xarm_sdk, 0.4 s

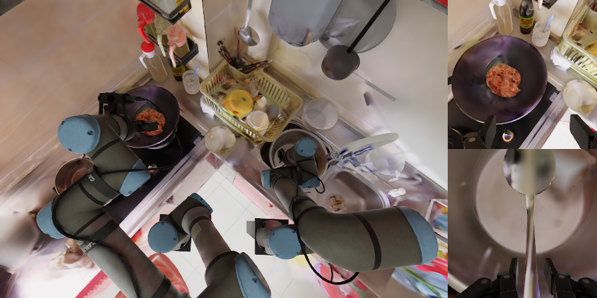R 356 -304 -10, 0 0 -100, -81 -58 0, 36. L 375 294 426, 47 0 -88, 2 -100 1, 88. Camera 96 -1 1095, 29 1 -96, 4 -100 0
right.set_servo_cartesian([356.3, -304.2, -9.8, 179.9, 0.0, -54.5])
right.set_gripper_position(346)
left.set_servo_cartesian([375.0, 293.9, 426.0, 179.2, -28.3, 1.4])
left.set_gripper_position(850)

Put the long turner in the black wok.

right.set_servo_cartesian([357.1, -306.2, -14.3, 180.0, 0.0, -54.4])
right.set_gripper_position(349)
